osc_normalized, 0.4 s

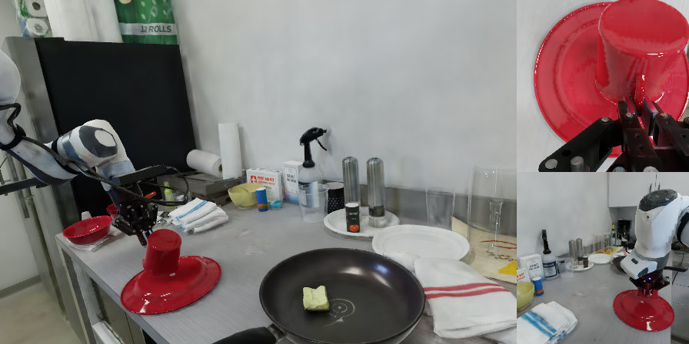R 495 139 115, 5 -43 -90, -98 -18 3, 10. Camera 206 -624 441, 66 71 -23, 70 -70 -12

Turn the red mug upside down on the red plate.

[-0.003, 0.013, -0.134, -0.313, -0.051, -0.001, 0.99]
